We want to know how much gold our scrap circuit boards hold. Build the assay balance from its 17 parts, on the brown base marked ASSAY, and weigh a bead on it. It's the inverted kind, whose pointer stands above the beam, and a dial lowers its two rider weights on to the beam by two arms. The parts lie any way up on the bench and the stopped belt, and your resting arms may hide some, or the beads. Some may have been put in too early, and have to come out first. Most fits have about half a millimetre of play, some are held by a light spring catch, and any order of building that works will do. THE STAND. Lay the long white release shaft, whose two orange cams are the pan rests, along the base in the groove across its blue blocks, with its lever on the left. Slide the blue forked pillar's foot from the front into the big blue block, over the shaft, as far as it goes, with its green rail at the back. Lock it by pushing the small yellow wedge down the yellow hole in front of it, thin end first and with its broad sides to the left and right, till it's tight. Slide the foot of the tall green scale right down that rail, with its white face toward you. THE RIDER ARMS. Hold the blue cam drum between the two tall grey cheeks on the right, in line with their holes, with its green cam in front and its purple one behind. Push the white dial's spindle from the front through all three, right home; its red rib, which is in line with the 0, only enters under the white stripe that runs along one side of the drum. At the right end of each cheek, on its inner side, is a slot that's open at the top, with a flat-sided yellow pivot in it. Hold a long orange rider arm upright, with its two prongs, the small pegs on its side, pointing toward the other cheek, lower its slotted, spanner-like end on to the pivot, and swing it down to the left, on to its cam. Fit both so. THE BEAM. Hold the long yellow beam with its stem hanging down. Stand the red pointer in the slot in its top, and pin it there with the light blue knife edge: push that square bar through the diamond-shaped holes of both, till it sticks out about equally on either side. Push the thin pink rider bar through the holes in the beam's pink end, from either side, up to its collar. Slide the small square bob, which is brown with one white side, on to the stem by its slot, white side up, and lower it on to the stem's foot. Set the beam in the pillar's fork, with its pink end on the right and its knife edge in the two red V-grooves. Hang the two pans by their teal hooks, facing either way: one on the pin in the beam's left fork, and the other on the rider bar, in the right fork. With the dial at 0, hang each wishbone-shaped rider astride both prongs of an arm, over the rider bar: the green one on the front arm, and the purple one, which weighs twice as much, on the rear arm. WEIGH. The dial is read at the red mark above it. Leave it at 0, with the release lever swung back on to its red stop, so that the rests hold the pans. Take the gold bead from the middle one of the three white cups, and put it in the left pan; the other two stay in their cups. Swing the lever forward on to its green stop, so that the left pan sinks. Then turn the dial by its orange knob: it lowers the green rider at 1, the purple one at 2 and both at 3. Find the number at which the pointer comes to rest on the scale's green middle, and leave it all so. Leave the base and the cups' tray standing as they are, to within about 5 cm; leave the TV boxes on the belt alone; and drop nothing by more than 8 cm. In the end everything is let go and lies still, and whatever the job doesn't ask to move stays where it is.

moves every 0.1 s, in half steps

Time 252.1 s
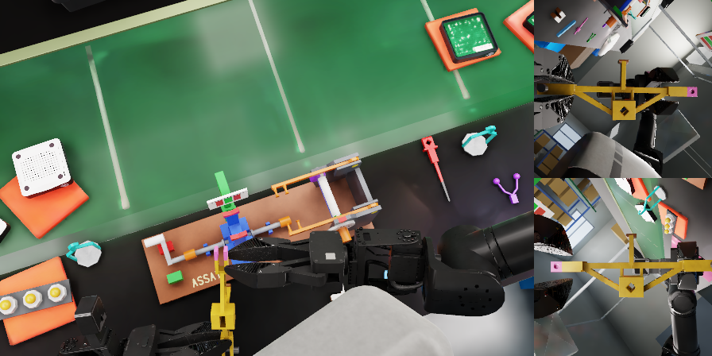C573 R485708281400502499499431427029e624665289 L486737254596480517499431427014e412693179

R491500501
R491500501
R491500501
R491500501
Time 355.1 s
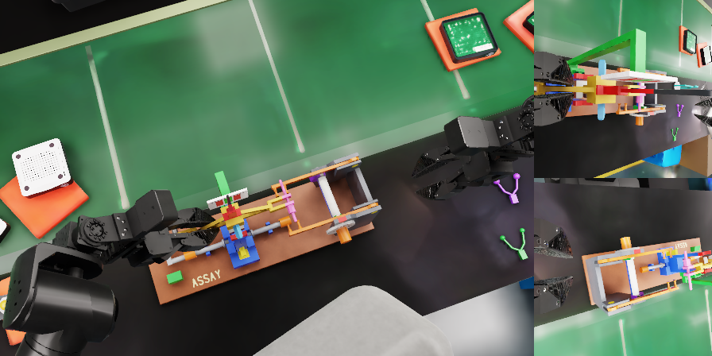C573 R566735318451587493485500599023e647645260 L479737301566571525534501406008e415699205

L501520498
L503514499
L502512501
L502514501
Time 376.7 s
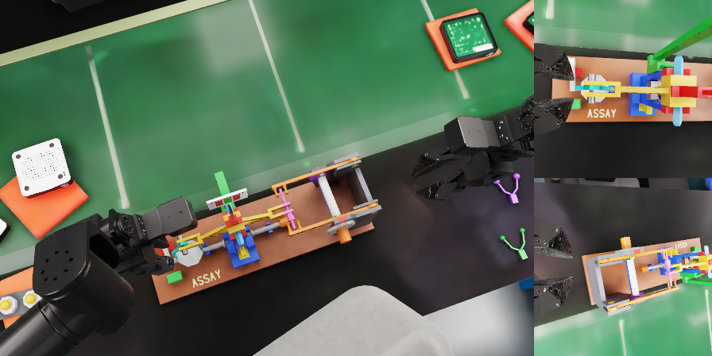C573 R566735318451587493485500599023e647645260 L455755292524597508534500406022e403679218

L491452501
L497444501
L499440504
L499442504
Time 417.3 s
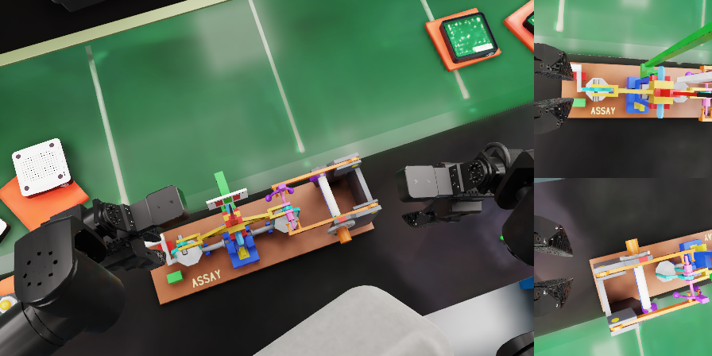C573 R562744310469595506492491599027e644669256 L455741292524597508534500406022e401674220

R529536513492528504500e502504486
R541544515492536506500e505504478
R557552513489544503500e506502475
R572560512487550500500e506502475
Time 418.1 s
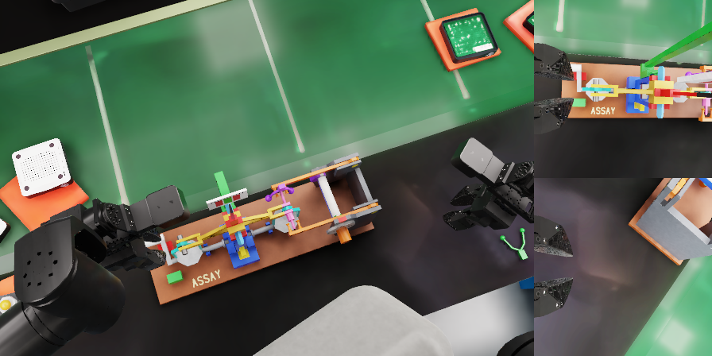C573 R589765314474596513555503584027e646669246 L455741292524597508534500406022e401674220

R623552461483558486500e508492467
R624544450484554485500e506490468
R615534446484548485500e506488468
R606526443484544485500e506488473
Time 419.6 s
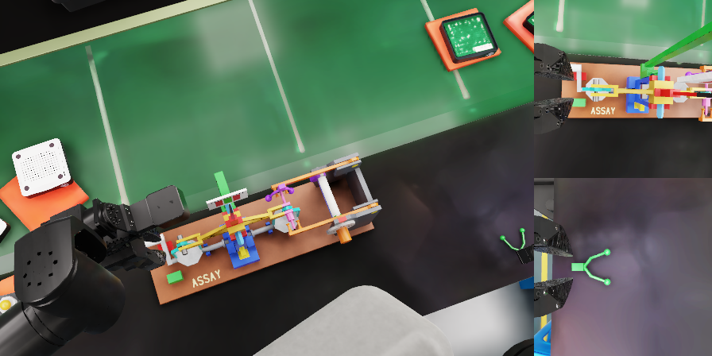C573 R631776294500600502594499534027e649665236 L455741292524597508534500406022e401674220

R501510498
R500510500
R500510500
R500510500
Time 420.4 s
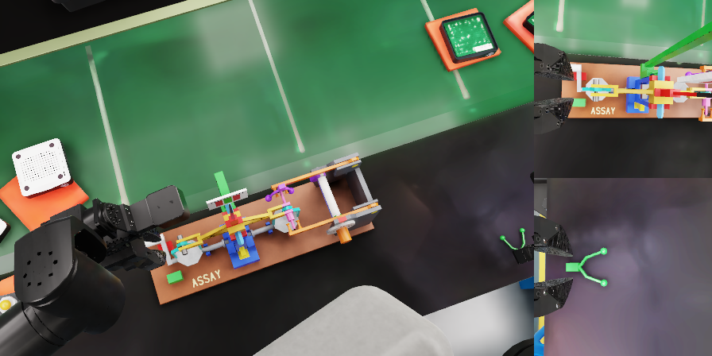C573 R630780295500600502594499534027e649665237 L455741292524597508534500406022e401674220

R501512496
R500510500
R502508501
R502508501
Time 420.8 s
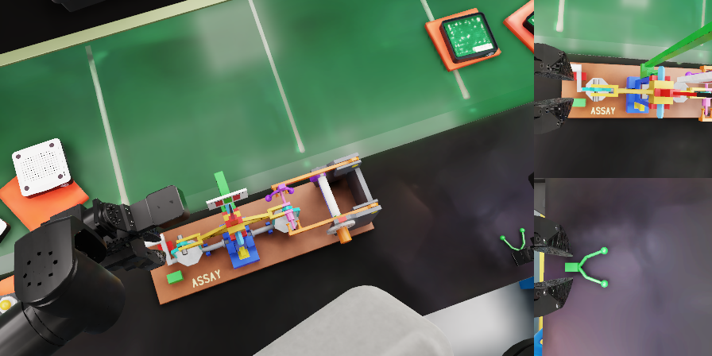C573 R630782294500600502594499534027e649665238 L455741292524597508534500406022e401674220

R500510500
R500508500
R502506501
R502508501
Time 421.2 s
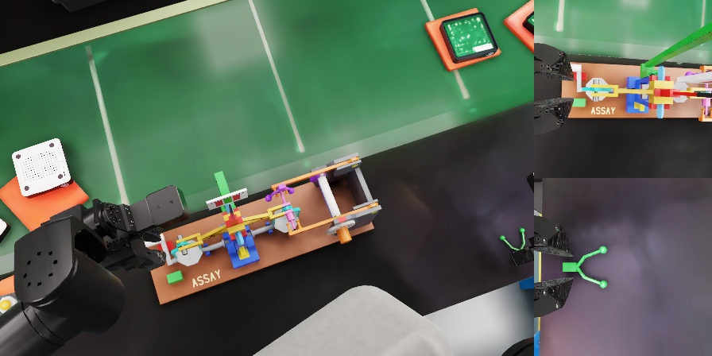C573 R631783294500600502594499534027e648666239 L455741292524597508534500406022e401674220

R500506500
hold
hold
hold
hold
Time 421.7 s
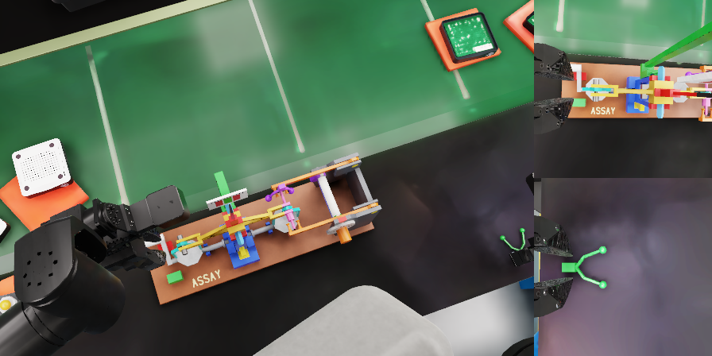C573 R630784294500600502594499534027e648666239 L455741292524597508534500406022e401674220

R500500500500500500473
R500500500500500500473
R502500501500500500482
R503502499500500500490
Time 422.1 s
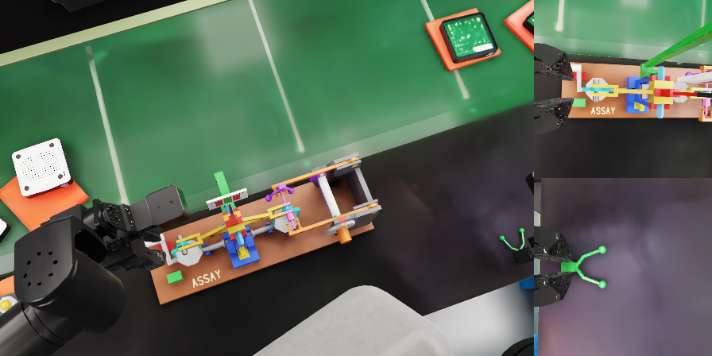C573 R630784295500600502594500534011e648666239 L455741292524597508534500406022e401674220

R503502499500500500490
R503500499500502500490
R503492499
R501486498
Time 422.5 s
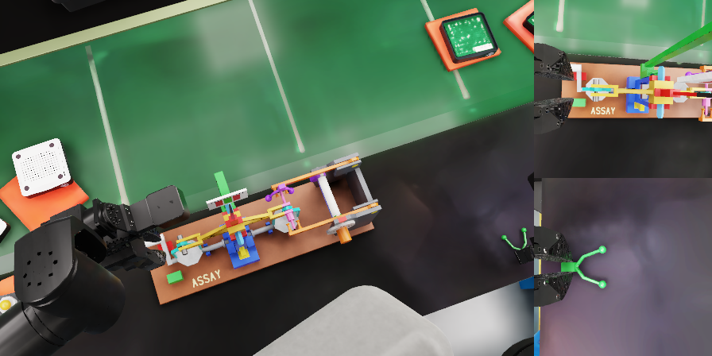C573 R631783295501600502594499534011e649665238 L455741292524597508534500406022e401674220

R496464499
R496444499
R497436503
R497436501
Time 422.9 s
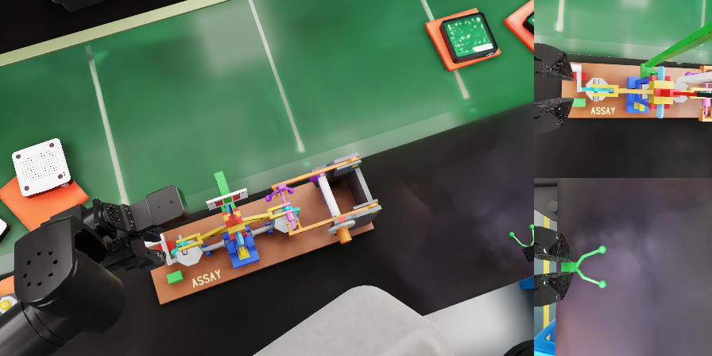C573 R631772294500600501594499534011e649664236 L455741292524597508534500406022e401674220

R497462501
R497488503e503486497
R497500495e504486501
hold
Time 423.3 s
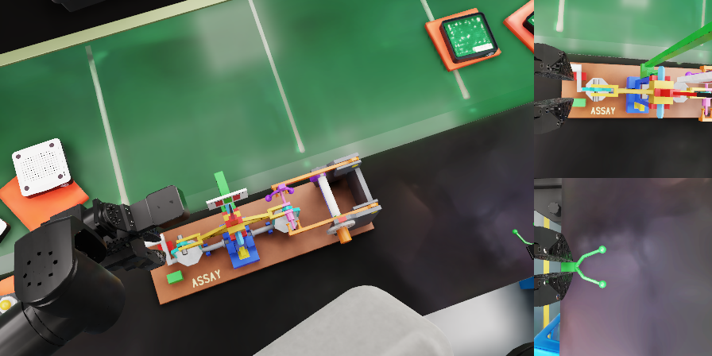C573 R631769295500600502594499534011e650662235 L455741292524597508534500406022e401674220

hold
hold
hold
R487502494499500504490e499500496
R454514471495506517490e497508489
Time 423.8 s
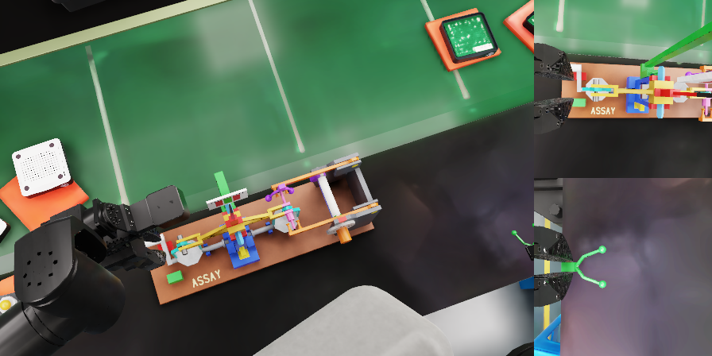C573 R628770293497600501594502533011e649662234 L455741292524597508534500406022e401674220

R408528444487512534490e494518477
R366532419481520549490e490528470
R324522412479528562490e487536460
R289500410475534574490e481546454
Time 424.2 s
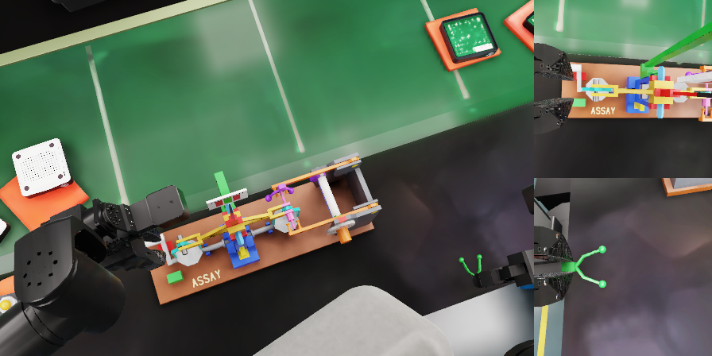C573 R602774280465593493591536518011e648667229 L455741292524597508534500406022e401674220

R267468422472540583490e473554452
R259432447470546591490e467560450
R268398479468554597490e458566452
R291372513467560599490e450568451
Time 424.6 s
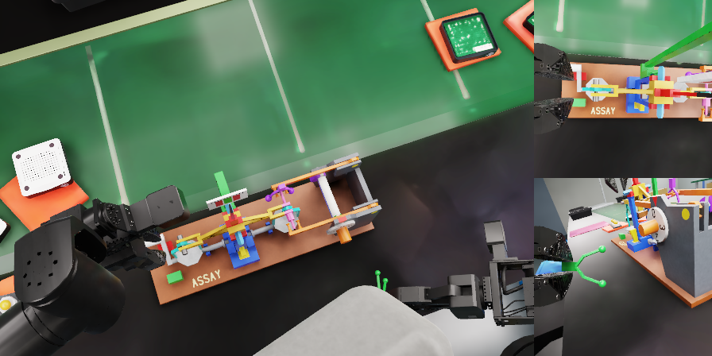C573 R552759270412548500547586480011e641679218 L455741292524597508534500406022e401674220

R330360544465562598490e443570455
R371364565462564595490e435570459
R412382582457564591490e430568464
R446412582453560584490e426562469
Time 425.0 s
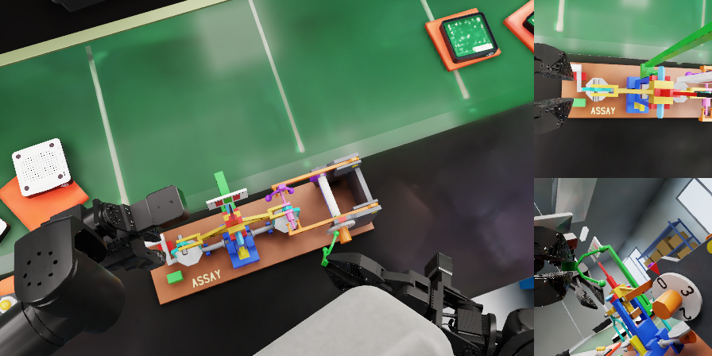C573 R525730285410486542465581452011e628693210 L455741292524597508534500406022e401674220

R468446578452556575490e424556474
R476478564452552567490e425550479
R475506547451544556490e428544484
R468524528454534547490e435536488
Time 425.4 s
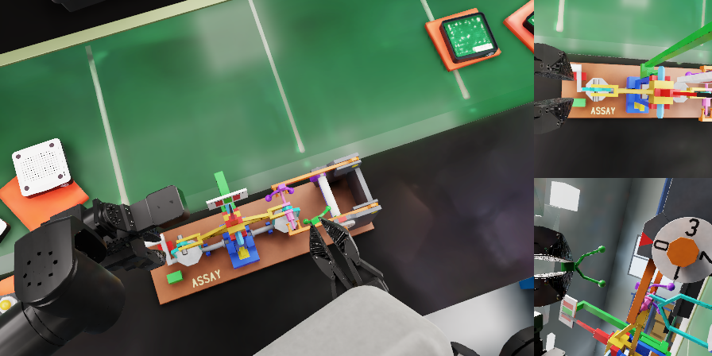C573 R520724301451473583414528458011e612704205 L455741292524597508534500406022e401674220

R467532513458526540490e442530492
R466534502466518529490e451522495
R470528497475512520490e463516497
R480516496486506512490e477510499
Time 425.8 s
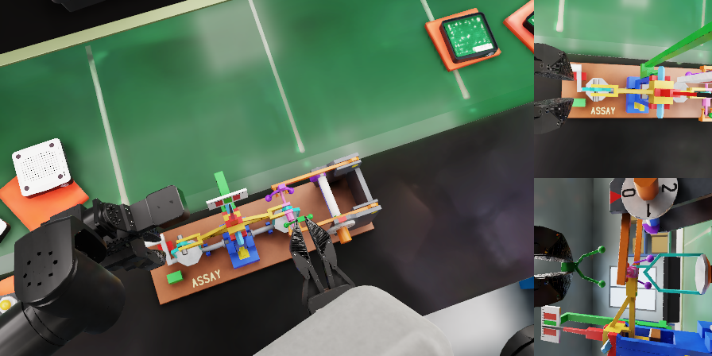C573 R515730302467484593406502466011e603708204 L455741292524597508534500406022e401674220

R490506497494502505490e492504500
R498504499
hold
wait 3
R498512499
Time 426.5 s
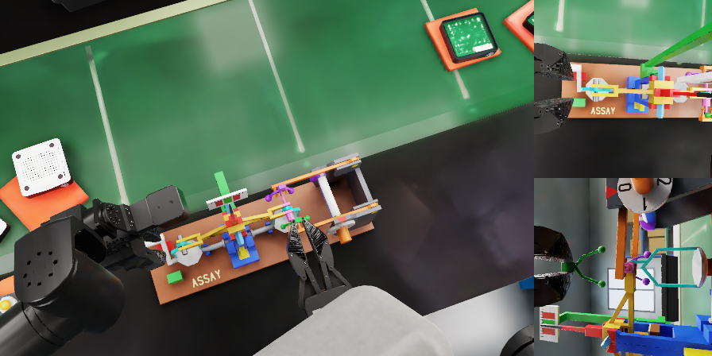C573 R514731302467485593406500467011e602708204 L455741292524597508534500406022e401674220

R497520501
R499520502
R499518502
R497518501e504506520
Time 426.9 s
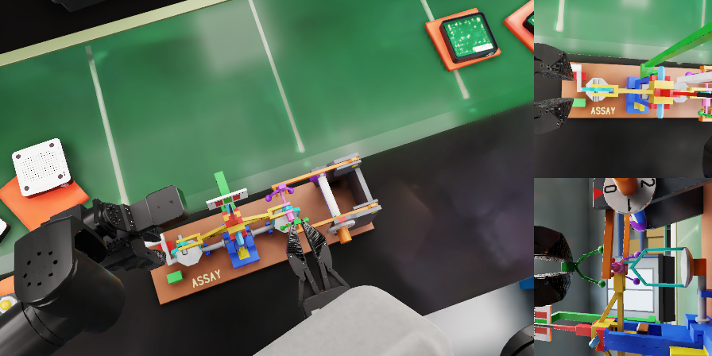C573 R514735302468485594405500467011e601710206 L455741292524597508534500406022e401674220

R497516501e506506521
R497512501
R499512502499500497490
R499512502
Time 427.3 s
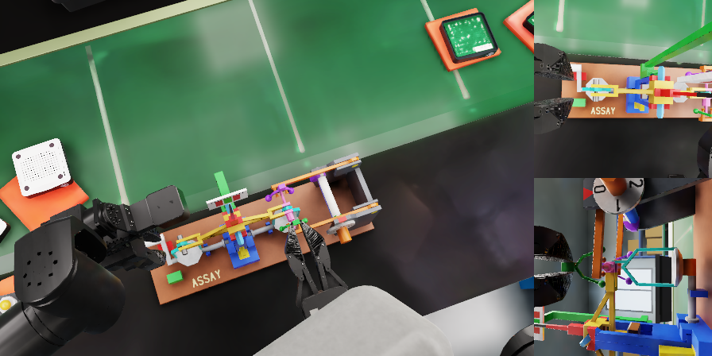C573 R514738303467486594406501467011e601711208 L455741292524597508534500406022e401674220

R500510500
R500508500
R499508502
R499508502e504504514
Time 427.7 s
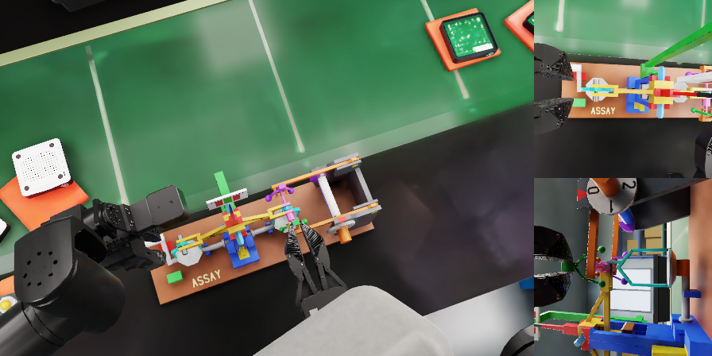C573 R514740303468486594405501468011e601711209 L455741292524597508534500406022e401674220

R500508500e504504516
R498508499
R498506499
R500506500
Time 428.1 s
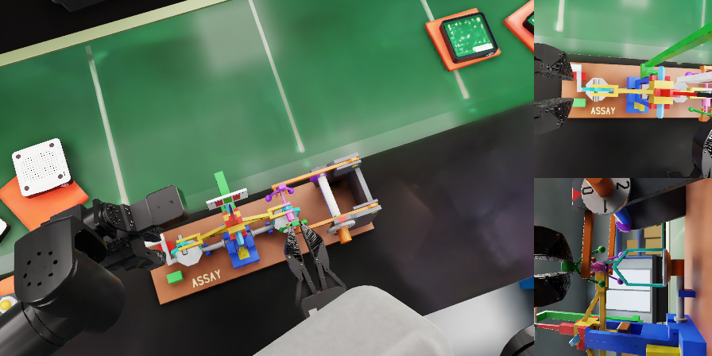C573 R514741303468486594405501467011e601712211 L455741292524597508534500406022e401674220

R500506500
R499504502
R499504502
R499508502
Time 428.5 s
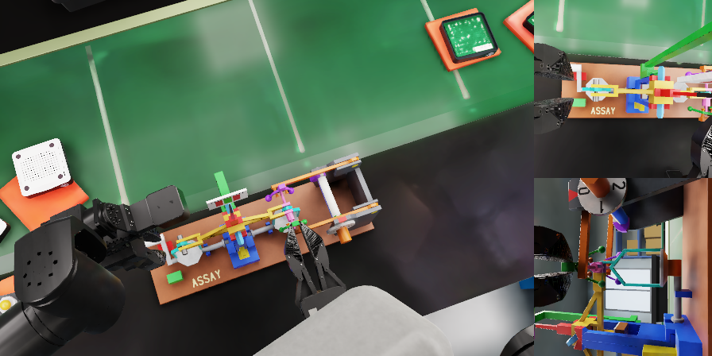C573 R514743303468486594405501467011e600712212 L455741292524597508534500406022e401674220

R500506500
hold
hold
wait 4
R498500499500500500517
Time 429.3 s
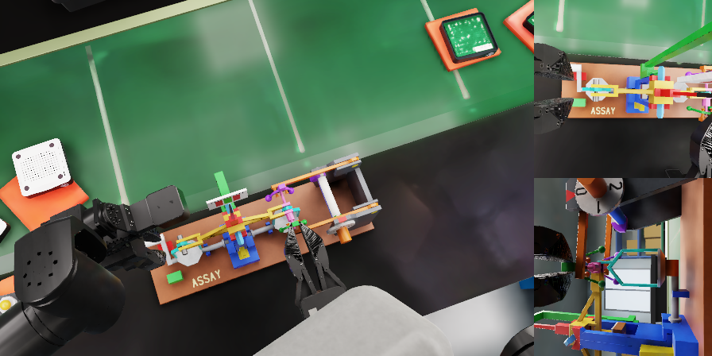C573 R514743303468486594405501467012e600713212 L455741292524597508534500406022e401674220

R498500499500500500517
R500500500500500500515
R500500500500500500506
hold
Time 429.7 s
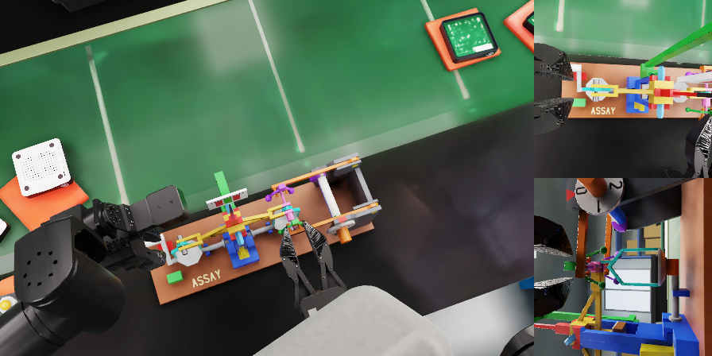C573 R513743303468486594405501467027e600713212 L455741292524597508534500406022e401674220

hold
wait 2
R504502489
R509504478
R509508469
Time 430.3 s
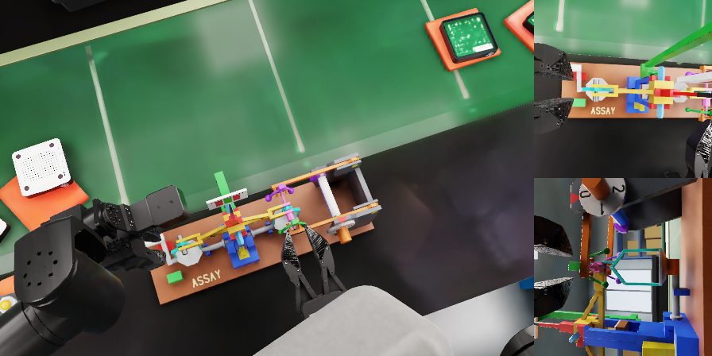C573 R514743300468486594405500468027e600712211 L455741292524597508534500406022e401674220

R509510469
R511508472
R511508472
R510508474
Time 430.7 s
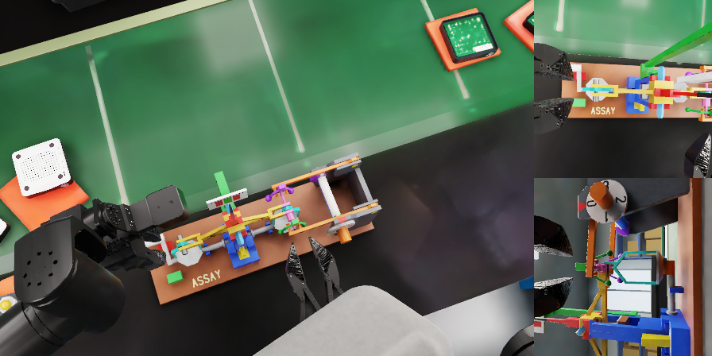C573 R516744295468486594405500468027e602711208 L455741292524597508534500406022e401674220

R505484485e524490497
R502460494e531484493
R499442497
R501444496
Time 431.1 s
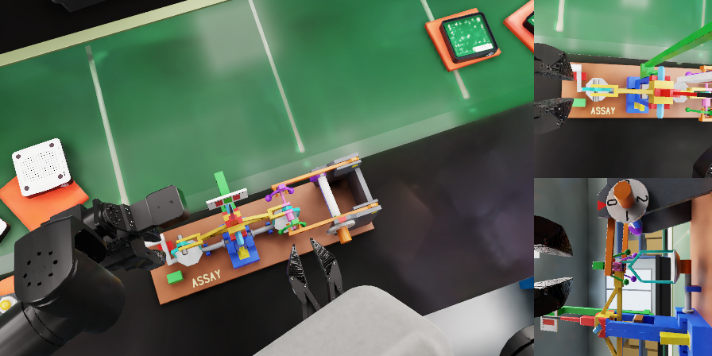C573 R516736294468486594405501467027e606708207 L455741292524597508534500406022e401674220

R504468499
R503490499
hold
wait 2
L488510498498496499500e499502491
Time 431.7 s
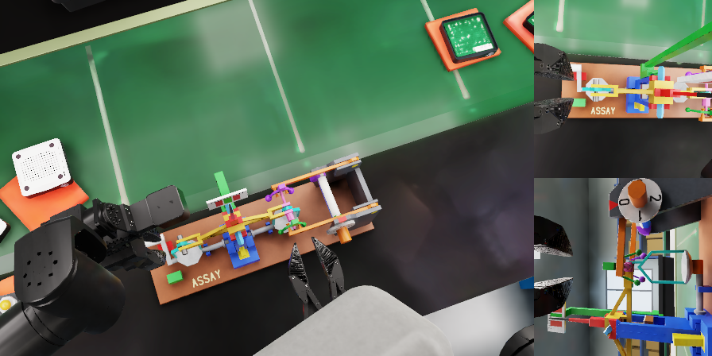C573 R517733294468486594405500468027e607707206 L455741292524597508534500406022e401674220

L454536492495484496500e493504469
L407570482492466493500e485502439
L362592466492452493500e482496415
L327596451493442496500e481486404
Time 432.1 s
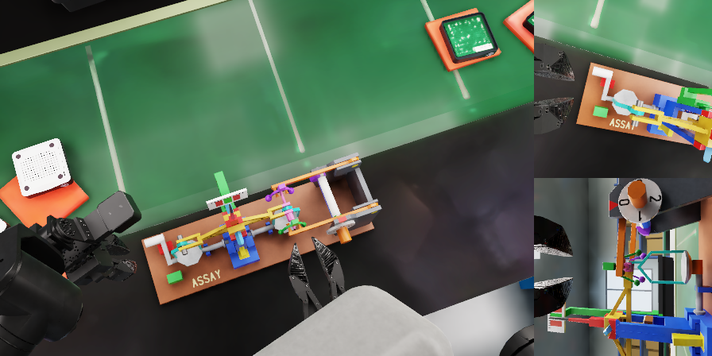C573 R517733294468486594405501468027e608707205 L434756288527596511557494418022e398673207

L300588436494436500500e483472407
L289568431498436506500e486460418
L299542432501442511500e488456431
L332520442503454511500e492460451
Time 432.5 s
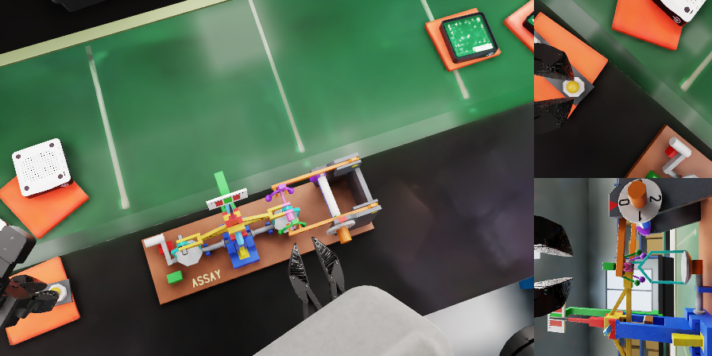C573 R517733294468486594405501467027e608707205 L395768276516596521586496449022e395667192

L394506465503472509500e496472472
L455502484501490504500e499488489
L495500496
hold
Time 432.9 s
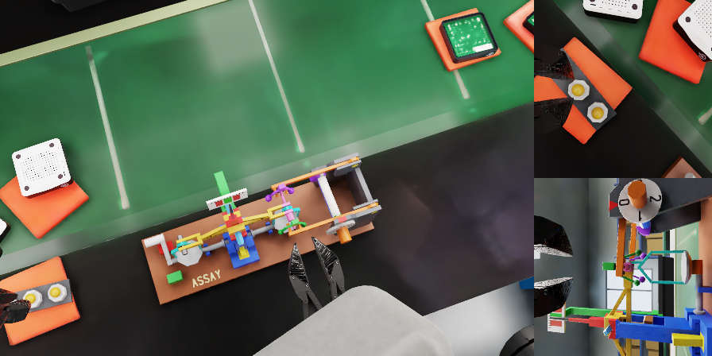C573 R517733294468486594405501467027e608707205 L385769273512597523590499456022e395664189

hold
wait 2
L502506501500500500514
L501512503500500500514
L501516503500500500510
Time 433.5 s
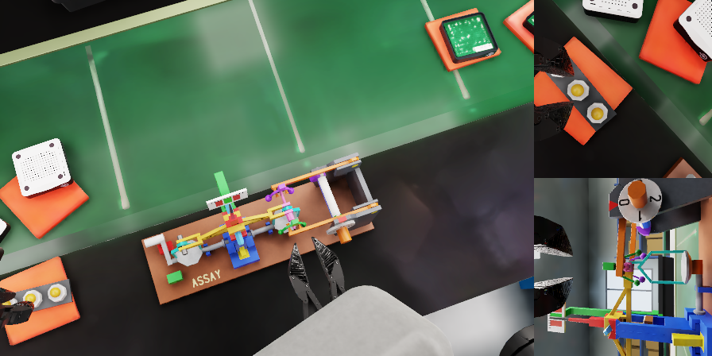C573 R517733294468486594405501467027e608707205 L385769273512597523590500456032e395664189

L504514501
L504512501
L502512501
L502512501
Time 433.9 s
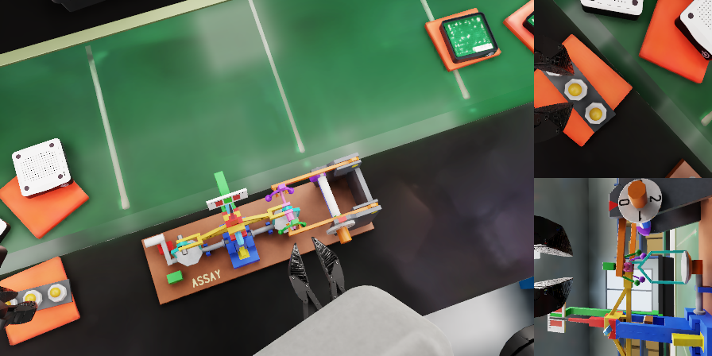C573 R517733294468486594405501467027e608707205 L386771273512597523590500456035e395666190

L502512501
L502512501
L502510501
L501510503
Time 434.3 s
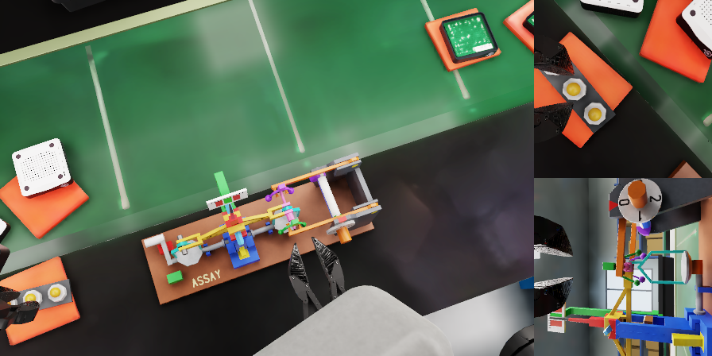C573 R517733294468486594405501467027e608707205 L386773273512597523590499456035e396667190

L501510503
L501510503
L501508503
L502506501
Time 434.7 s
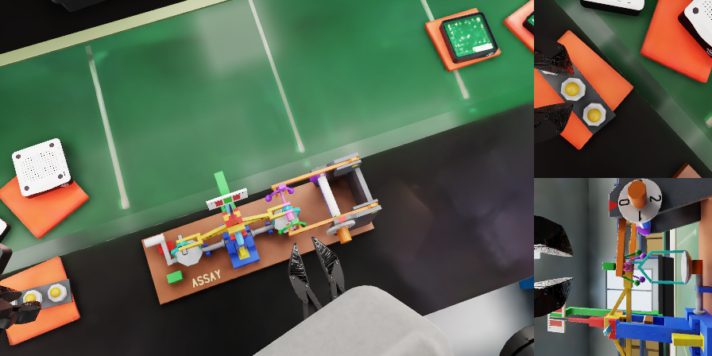C573 R517733294468486594405501467027e608707205 L386775273512597523590499456035e396669191

L501506503
L501508503
L503508503
L501504503
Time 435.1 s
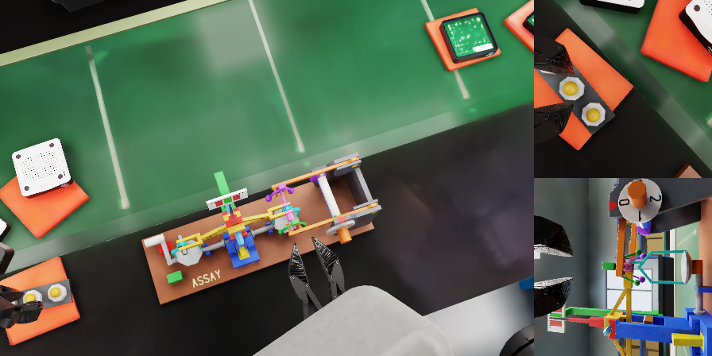C573 R517733294468486594405501467027e608707205 L387776274512597523590499456035e396669191

hold
hold
hold
L499500502500498500473
L499500502500498500473
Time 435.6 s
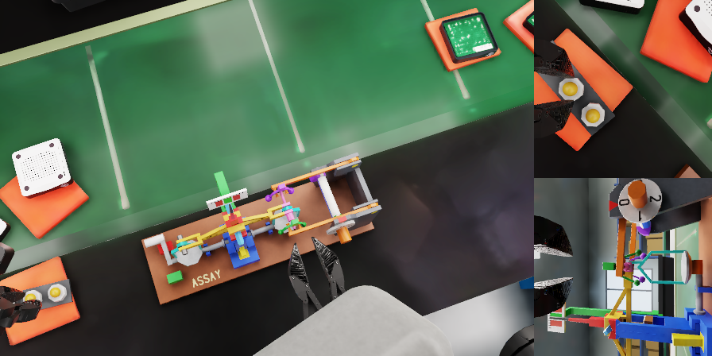C573 R517733294468486594405501467027e608707205 L386776274512597523590500456024e396670191

L500500500500500500481
L500500500500500500490
L500500500500500500490
L500500500500500500490
L500496500
L500492500
L500488500
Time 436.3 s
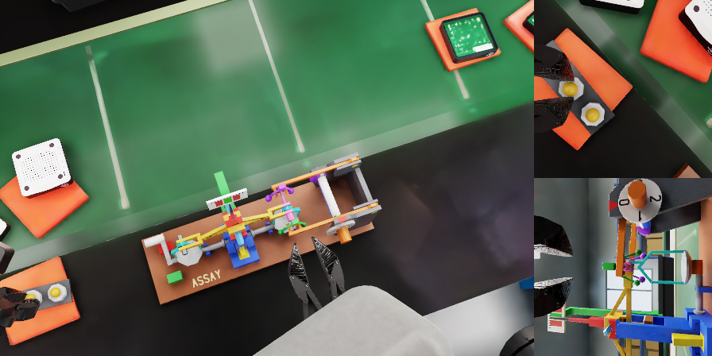C573 R517733294468486594405501467027e608707205 L387776274512597523590499456019e396669191

L498486499
L497464501
L497444501
L496432505
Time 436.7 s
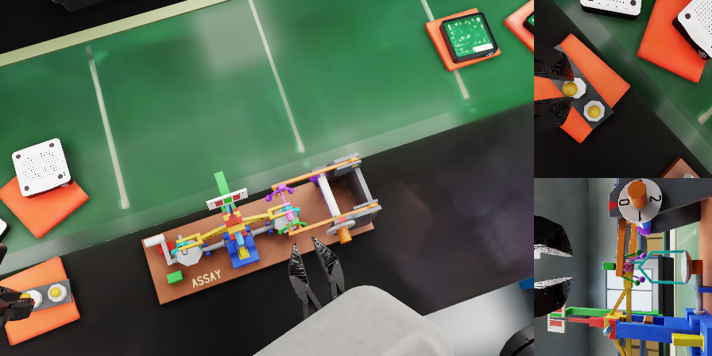C573 R517733294468486594405501467027e608707205 L387768273512597522590499456019e395665190

L497432503
L497460501
L497486503
hold
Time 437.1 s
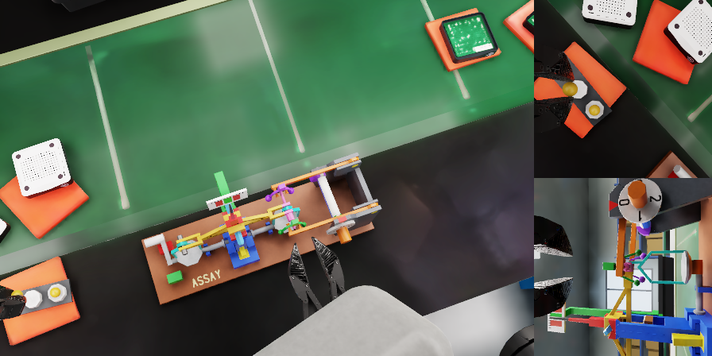C573 R517733294468486594405501467027e608707205 L386761274512597523590500456019e394660189

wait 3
L500502500501502503490e501498498
L499510502506506508490e500492494
L499518502510512514490e498484485
L509526499516518517490e500476481
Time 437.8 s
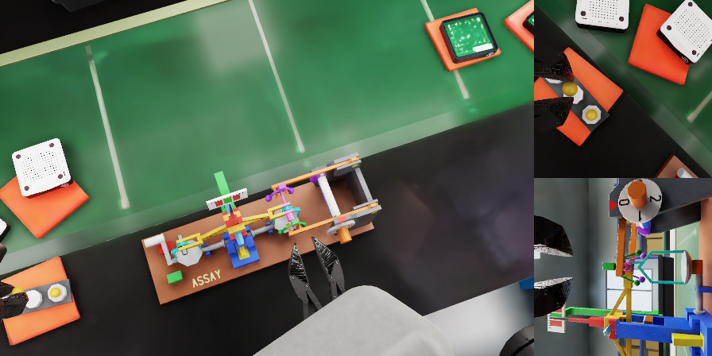C573 R517733294468486594405501467027e608707205 L386763276506595529587510451019e394658187

L523528499522520517490e499470477
L542524494523520513490e498464479
L555516490526520510490e500462481
L568506490527516506490e498458485
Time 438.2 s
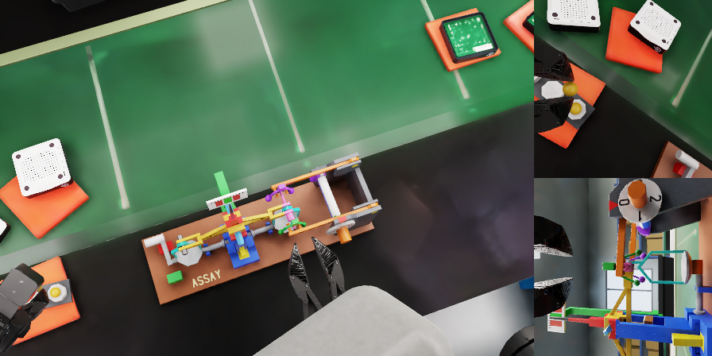C573 R517733294468486594405501467027e608707205 L395766278501587549577530444019e394651183

L573498481525510501490e499460491
L572488483524506497490e499460496
L560482481520502496490e500466500
L548484481514500494490e500474500
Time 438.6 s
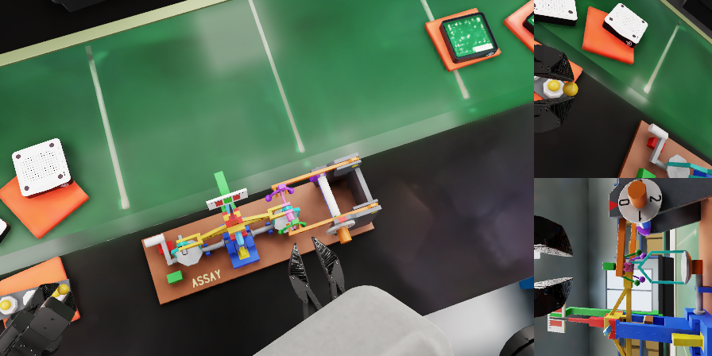C573 R517733294468486594405501467027e608707205 L408762276504577563576539448019e394645182

L530494484508498496490e499484502
L509500490e499494502
L503500497
hold
